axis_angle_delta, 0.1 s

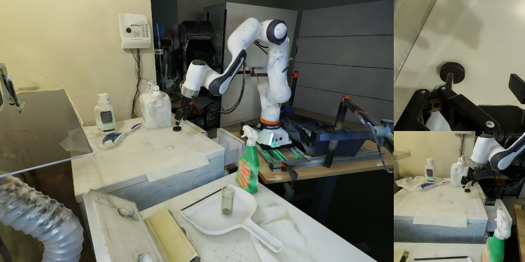R 559 63 72, 28 -19 -94, 54 84 -1, 80. Camera 618 1159 482, -12 -91 -39, -99 14 -1

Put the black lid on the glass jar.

position: 0.2 -3.9 0.2; rotation: 0.00 -0.01 -1.00 15.9; gripper: 7.9
